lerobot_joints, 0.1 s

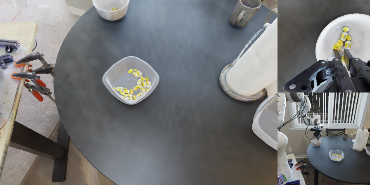R joints 25 21 8 -119 -3 141 -1, 502 318 128, 2 1 -100, -59 80 0, 14. Camera 560 -374 587, 4 46 -89, 100 -7 1
{"j1.pos": 25.0, "j2.pos": 21.4, "j3.pos": 7.6, "j4.pos": -118.9, "j5.pos": -3.2, "j6.pos": 141.2, "j7.pos": -0.8, "grip.pos": 16}

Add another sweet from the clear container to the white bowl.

{"j1.pos": 27.6, "j2.pos": 26.6, "j3.pos": 8.0, "j4.pos": -114.9, "j5.pos": -4.0, "j6.pos": 141.1, "j7.pos": 2.5, "grip.pos": 0}
